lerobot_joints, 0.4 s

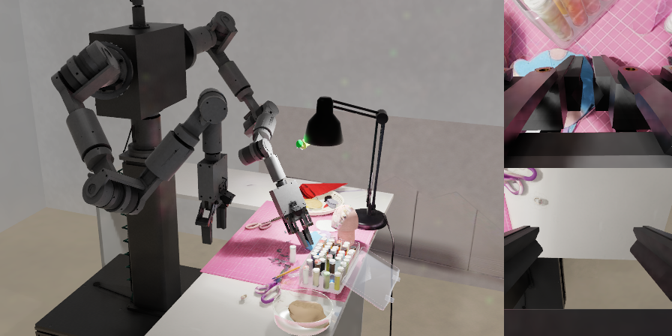R joints 130 -52 -82 -100 51 139 28, 397 -474 262, 0 0 -100, 0 -100 0, 74. L joints 42 97 -14 -60 -15 61 -47, 519 4 30, 50 -21 -84, -67 -71 -22, 8. Camera 931 -1680 922, -32 88 -34, 94 34 0
{"right_j1.pos": 130.3, "right_j2.pos": -51.9, "right_j3.pos": -82.2, "right_j4.pos": -99.7, "right_j5.pos": 51.2, "right_j6.pos": 139.2, "right_j7.pos": 27.7, "right_grip.pos": 100, "left_j1.pos": 41.8, "left_j2.pos": 96.5, "left_j3.pos": -14.4, "left_j4.pos": -59.8, "left_j5.pos": -14.7, "left_j6.pos": 60.9, "left_j7.pos": -46.8, "left_grip.pos": 11}

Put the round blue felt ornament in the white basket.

{"right_j1.pos": 130.3, "right_j2.pos": -51.9, "right_j3.pos": -82.2, "right_j4.pos": -99.7, "right_j5.pos": 51.2, "right_j6.pos": 139.2, "right_j7.pos": 27.7, "right_grip.pos": 100, "left_j1.pos": 40.2, "left_j2.pos": 93.3, "left_j3.pos": -17.0, "left_j4.pos": -71.0, "left_j5.pos": -16.1, "left_j6.pos": 70.0, "left_j7.pos": -45.9, "left_grip.pos": 0}
